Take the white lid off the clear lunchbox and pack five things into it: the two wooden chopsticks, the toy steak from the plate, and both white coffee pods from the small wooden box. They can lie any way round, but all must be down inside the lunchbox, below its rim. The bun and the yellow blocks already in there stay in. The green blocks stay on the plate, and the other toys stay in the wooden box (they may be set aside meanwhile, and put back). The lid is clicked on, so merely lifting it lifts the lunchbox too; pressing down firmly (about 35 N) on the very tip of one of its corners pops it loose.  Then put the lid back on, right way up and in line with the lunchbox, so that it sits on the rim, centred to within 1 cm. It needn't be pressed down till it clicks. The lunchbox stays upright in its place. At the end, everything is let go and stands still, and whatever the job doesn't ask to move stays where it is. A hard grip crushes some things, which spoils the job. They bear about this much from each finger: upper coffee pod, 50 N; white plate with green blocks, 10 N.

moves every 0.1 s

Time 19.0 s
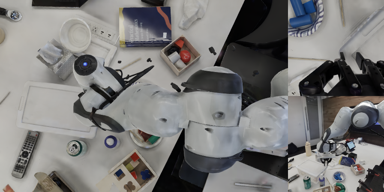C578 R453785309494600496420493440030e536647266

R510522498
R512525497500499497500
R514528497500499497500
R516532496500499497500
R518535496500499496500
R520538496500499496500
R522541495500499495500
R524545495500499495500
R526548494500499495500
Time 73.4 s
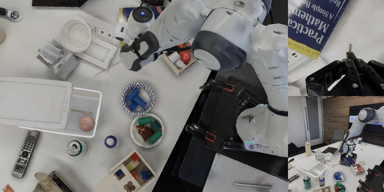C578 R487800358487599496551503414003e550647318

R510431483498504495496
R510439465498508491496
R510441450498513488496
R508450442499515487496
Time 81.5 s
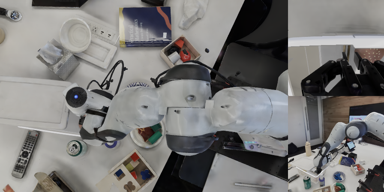C578 R438811294491600501487500401022e528668275

R500469501
R501446501
R505429500
R511419498500498497500
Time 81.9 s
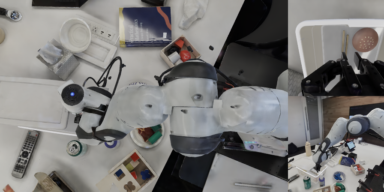C578 R435798295488599502487500401022e530660274

R517414497500496496500
R528432495501488496532
R538451495502480495532
R545476495503475495529
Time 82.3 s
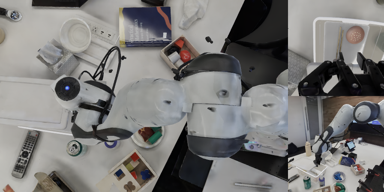C578 R438778293489599500498500400039e538644273

R547492496504472495519
R544502494504471495510
R539505494503471497500
R535506495503471498500
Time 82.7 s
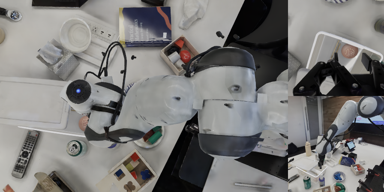C578 R450779291494600501525502403054e542638274

R533506496503471499500
R532505497502470499500
R532504497502470500500
R531503497502470500500
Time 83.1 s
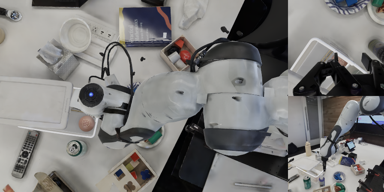C578 R460782289495600501551503414054e544635276

R531503497502471500500
R530503496502471500500
R530503495502470500500
R529503495502470500500
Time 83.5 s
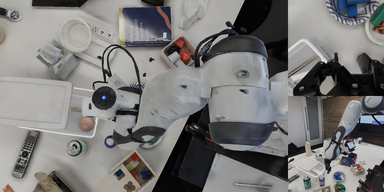C578 R470785287496600501573503432054e546633278

R529503496502470500500
R528503496501471500500
R528503496501471500500
R528503496501471500500
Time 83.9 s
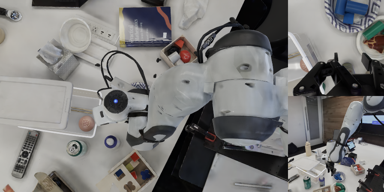C578 R479788285498600501589502455054e548632280

R527503496501470500500
R527503496501470501500
R526503495501471501500
R526503495500471501500
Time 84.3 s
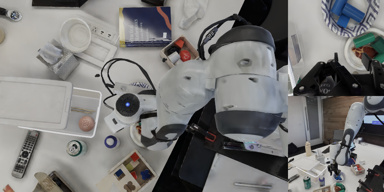C578 R489791283499600501598501482054e549631282

R526503495500471501500
R525503495500471501500
R525503496500471501500
R525503495500471500500
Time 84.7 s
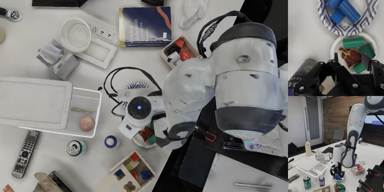C578 R498794281500600501599500511054e549630283

R525503495500470500500
R523503496500472501500
R519502498500475501500
R515501500500479501500
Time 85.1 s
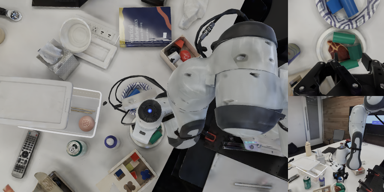C578 R507797279501600500593499536054e549631284

R511501500500482502500
R507500501500485502500
R505500501501487502500
R503500501501488501500
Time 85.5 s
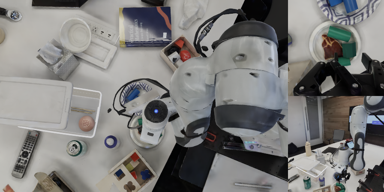C578 R511797278501600500587499549054e549631284

R500500500501490502500
R500500500500491502500
R500501501500491502500
R499501501500492501500
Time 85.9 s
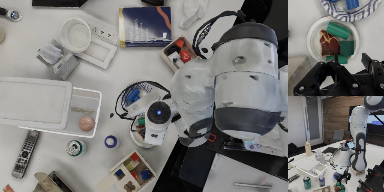C578 R514798278501600500583499555054e549631283

R497500502500494501500
R495500502500496502500
R494500503500497502500
R493500503
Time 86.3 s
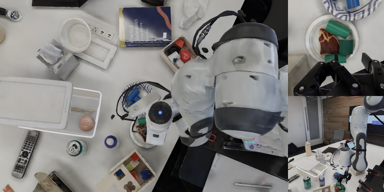C578 R514798278501600500582499557054e549631283

R493500503
R493500502
R494500502
R495501501
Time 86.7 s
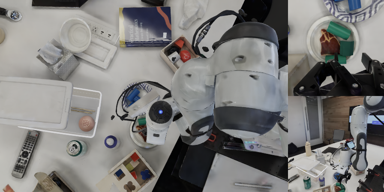C578 R513797278500600500581500559054e549631283

R496501501
R498501500
hold
R501502499
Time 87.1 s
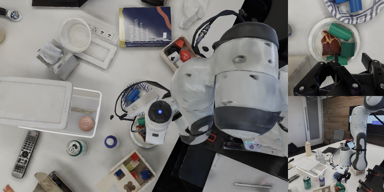C578 R512797278499600500581501559054e549631283

R501502499
R501502500
hold
hold
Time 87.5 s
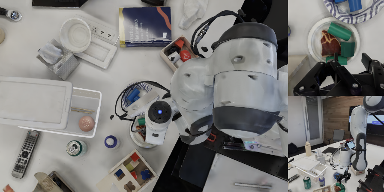C578 R513798278500600500581500559054e548631283

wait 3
R501510501500501500500
R502518502
R502522502
R501524501501501500500
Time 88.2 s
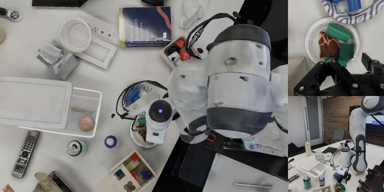C578 R513801279500600499582500558054e546634283

R500522500
R499519499
R498514499
R498512500
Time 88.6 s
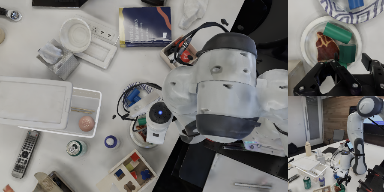C578 R514807279500600500582500557054e542639281

R498510501
R498510501
R498511500
R498509500
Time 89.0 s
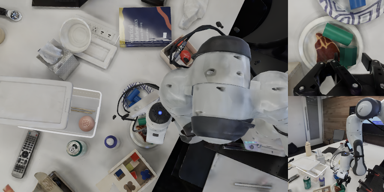C578 R514809279500600500582500558054e540641281

R499506500
R499504500
R499501500
hold
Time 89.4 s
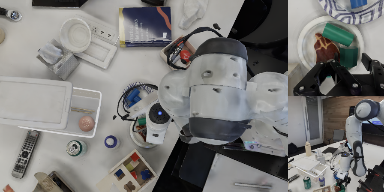C578 R514810279500600500582500558054e539643280

hold
hold
hold
hold
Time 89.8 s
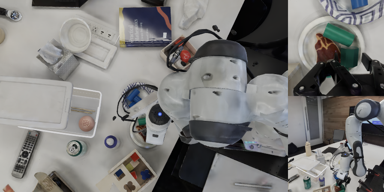C578 R513810279500600500582500558054e539643279

hold
hold
hold
hold
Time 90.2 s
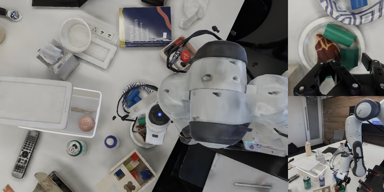C578 R513810279500600501582500557054e539643279

hold
hold
R501500500499500499460
R501500500500500499460
R501500500500500499460
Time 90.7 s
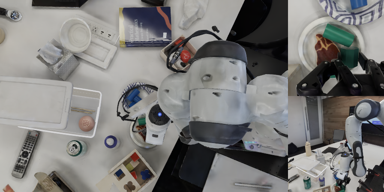C578 R513810279500600501582500557039e539643279

R501500500500500499460
R501500500500500500462
R500500500500500500462
R500500500499500500462
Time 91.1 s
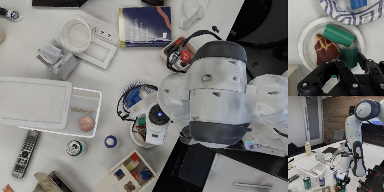C578 R513810279500600501582500557038e539643279

hold
hold
hold
hold
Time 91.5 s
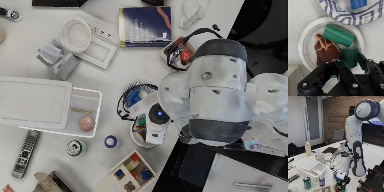C578 R513810279500600500582500557038e539642280

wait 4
R500486500
R500472500
R501450501
R503430502
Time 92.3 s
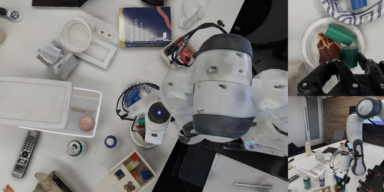C578 R512806278500600499583501556038e543638283

R516423514
R530423526
R543445535503498499490
R549466537503498499490
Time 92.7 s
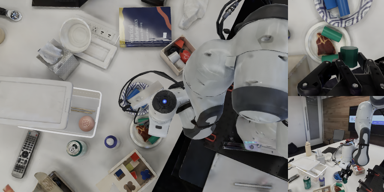C578 R517789285500600499583501556038e558624289

R549483534
R534492521
R524506516
R518518514
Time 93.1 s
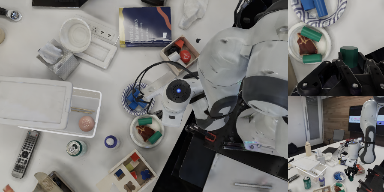C578 R529788293502600501582498556038e562621291

R518528515
R513538509
R507542505
R500541502
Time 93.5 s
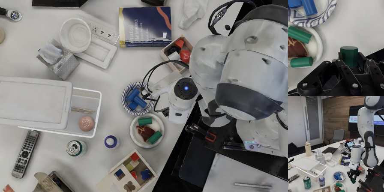C578 R534797296501600500582499557038e553629290

R495537503
R493529504
R492524505
R492519505
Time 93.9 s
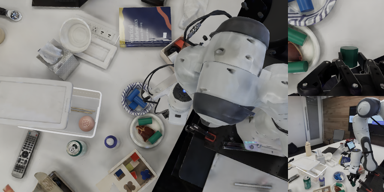C578 R534805295502600499581499558038e544638289

R492515504
R493513504
R493512504
R493511504
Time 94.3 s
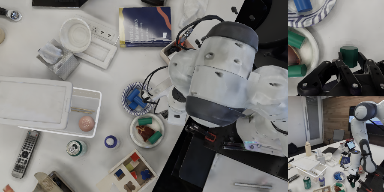C578 R534809296502600499581499558038e540642289

R494511504
R494509503
R494506503
R494503503
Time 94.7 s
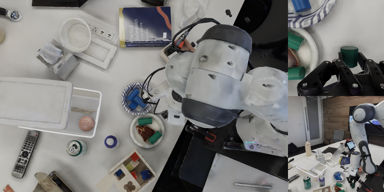C578 R534811296502600499581499558038e539645288

R494502503501502502514
R494502503501502502512
R494502503501502502512
R495502503501501501507
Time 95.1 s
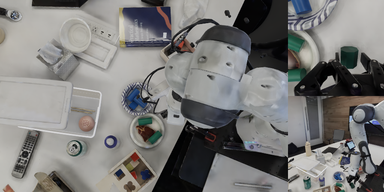C578 R533811296501600500582500558050e538645288

R497501502
hold
hold
hold
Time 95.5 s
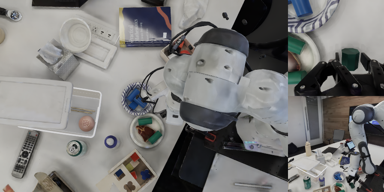C578 R532812297500600500582500557050e538646287

hold
hold
hold
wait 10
R501486500
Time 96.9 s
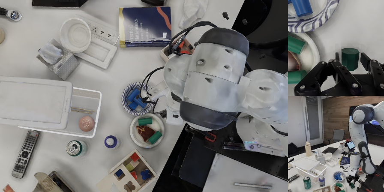C578 R532812297500600500582500558050e538645287

R500473500
R496455496500500500524
R492441492501500499524
R482450483501498499522
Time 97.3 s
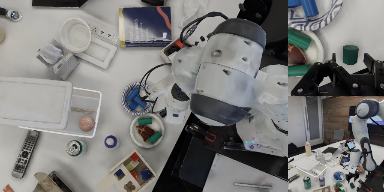C578 R530803295499600499581501558067e544637289

R473463474501497499512
R472479471501496499500
R470495468501496498500
R468505469501496498500
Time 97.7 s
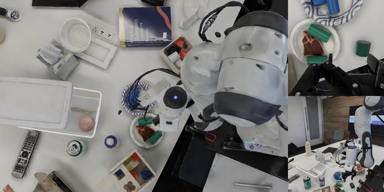C578 R522796287499600499578502562074e551629288

R466511471502496498500
R466514473502497498500
R469516474501497498500
R472517475501498498500
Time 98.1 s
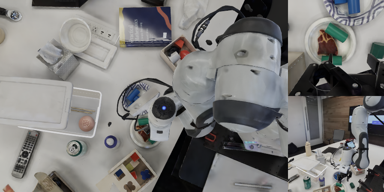C578 R513797280498600500575502566074e549631285

R477516478
R482514483501500497500
R485513484
R487512486501500498500
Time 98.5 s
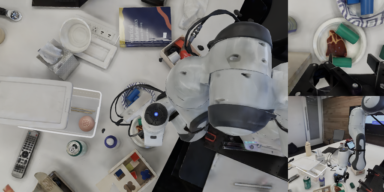C578 R508799276498600500574501567074e547633284

R489511486
R491511487
R491510486501500498500
R491510486
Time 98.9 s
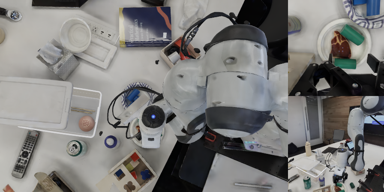C578 R506800275498600500573502568074e546634284

R492509487
R494509489501501497500
R496508490501501497500
R498508491500502497500
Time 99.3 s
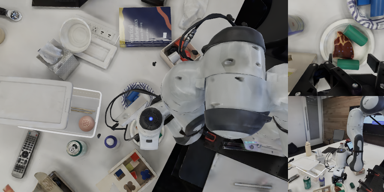C578 R505800274498600500572501569074e545635283

R498507492500502497500
R499507492500502498500
R499507493
R499506494
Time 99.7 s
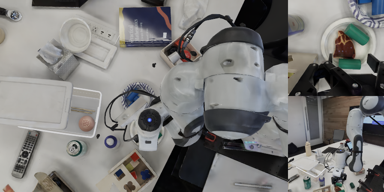C578 R504801272499600500574501568074e544635283

R500505495
R499503497
hold
hold
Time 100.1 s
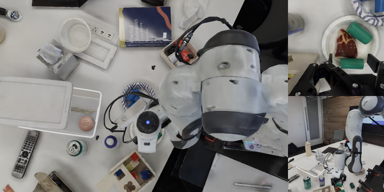C578 R504803271500600500574500567074e543637282

R500499502
R501499503
R501499503
R501499503
R501499502
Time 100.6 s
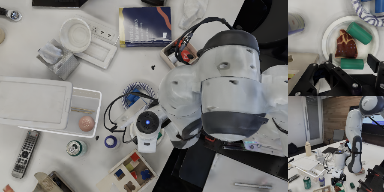C578 R504803271500600500574500568074e543637282

R501498501
hold
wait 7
R500508500
R499518500
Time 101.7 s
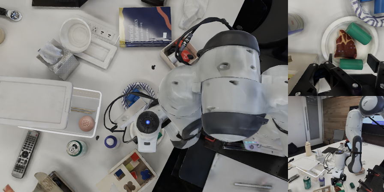C578 R504803272500600501573499568074e543637282

R499518500
R498525498499501500500
R495528497
R492529497499503501500
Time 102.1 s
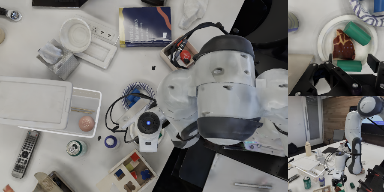C578 R506806272501600501573498568074e541639280

R492528497499503501500
R492527496499503501500
R493524496499502501500
R493520496498502501500
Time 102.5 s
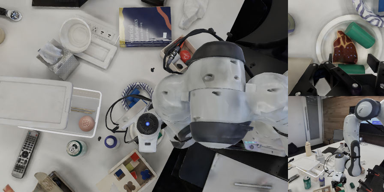C578 R505811272502600502573498568074e538643279

R493519496498502502500
R493519497498503502500
R494520497499503501500
R495519497
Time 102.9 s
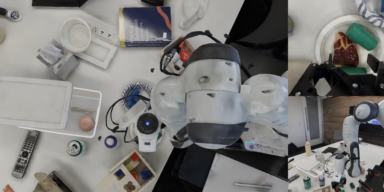C578 R505813273501600501573498568074e537646279

R494517496
R494514496
R494512496
R495511496
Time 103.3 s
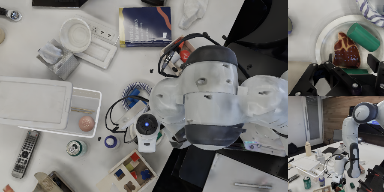C578 R505814272502600502573498568074e536647278

R495510497
R496510497
R498508498
R499505499
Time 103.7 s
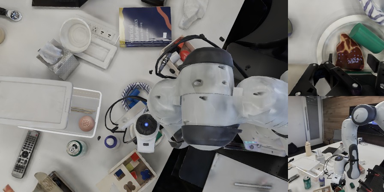C578 R504817272501600501575499566074e535649278

R499501499
hold
R500498500
R500498500
R501498500
R501498500
R501498500
R501498500
R501498500
R501498500
R501498500
R501498500
R501498500
R501498500
R501498500
R501498500
R501498500
R502499500
R502499501
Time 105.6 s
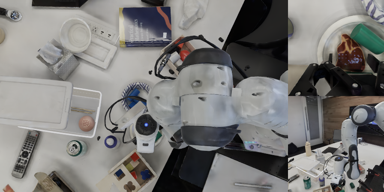C578 R503817271500600501575499566074e534650278

hold
hold
hold
hold
R500500501500499500460
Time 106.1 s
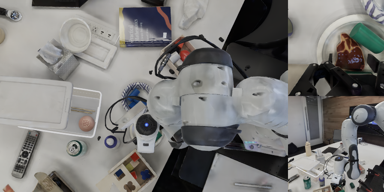C578 R504817271501600501575499566073e535650278

R500500501500499500460
R500500501500499500460
R500500501500499500460
R500500500500499500460
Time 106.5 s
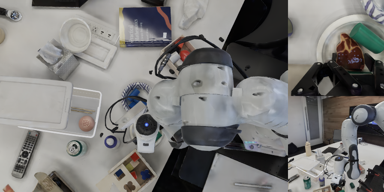C578 R504817271501600501575499566062e535649278

R500500500500499500460
hold
hold
hold
